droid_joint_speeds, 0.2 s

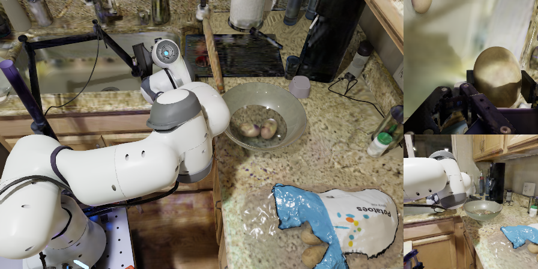R joints -8 81 67 -103 -101 163 103, 375 645 56, 3 75 -66, -4 66 75, 56. Camera 251 -358 863, 17 57 -80, 96 -29 0

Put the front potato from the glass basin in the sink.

[0.19, 0.02, -0.03, 0.15, -0.14, 0.07, 0.30, 0.82]
